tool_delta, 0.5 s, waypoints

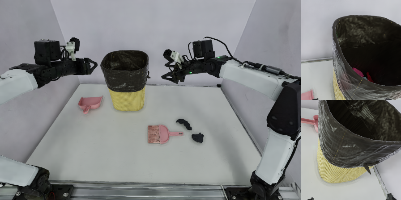R 82 339 606, -79 41 45, 30 -38 87, 67. L -275 312 604, 36 32 88, 93 -18 -31, 66. Camera 655, 1 65 76, 100 -2 0

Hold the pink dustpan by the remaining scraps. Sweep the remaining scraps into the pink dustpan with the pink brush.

R400433478534478492494 L409446484528497496495
